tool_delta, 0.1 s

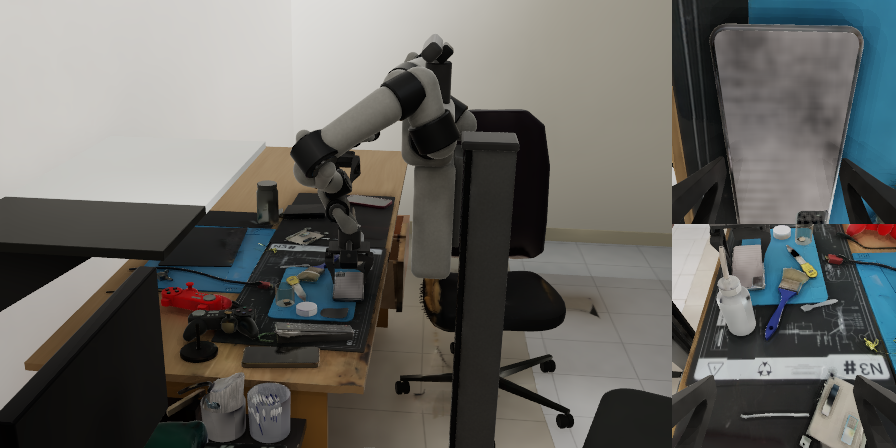R -4 652 2156, -12 50 -86, -99 0 15, 89. L 33 801 1792, 0 100 -1, -100 0 3, 73. Camera 824, 0 34 94, 100 0 0

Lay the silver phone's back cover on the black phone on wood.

R500500500500500500501 L499501502499499500501
